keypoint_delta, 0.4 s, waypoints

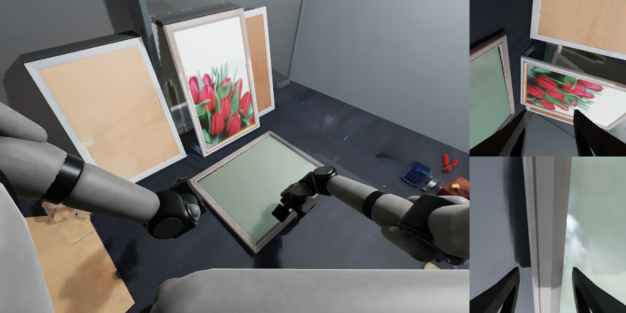R 217 731 430, 5 100 -3, -66 5 75, 47. L -138 514 382, -24 42 88, -45 -85 28, 41. Base. Camera 751, 0 72 69, 100 0 0

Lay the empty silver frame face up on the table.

R500500500470502534530498466 L500500500498497501502504499 B500500500
